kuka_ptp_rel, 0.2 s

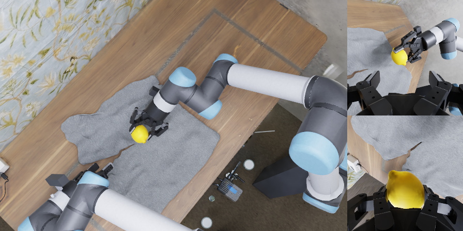R joints -172 -64 98 -141 -46 78, 613 145 184, 12 71 -69, -86 -27 -42, 53. L joints -166 -63 78 -78 -152 65, 610 314 288, 0 -91 -42, -57 -35 74, 85. Camera 338 292 1412, 17 -22 -96, -77 -63 0

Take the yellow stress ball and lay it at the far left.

R: PTP_REL {A1 1.93, A2 3.00, A3 -3.95, A4 -2.59, A5 8.96, A6 -6.84}
R: GRIP(13.2)
